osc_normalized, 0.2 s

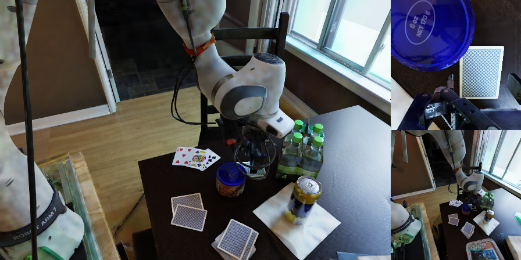R 555 -41 40, -1 -1 -100, 52 85 -1, 71. Camera 149 -400 623, 38 66 -65, 85 -53 -3

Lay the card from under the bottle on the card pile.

[0.000, -0.001, 0.004, 0.000, 0.000, 0.000, -0.63]
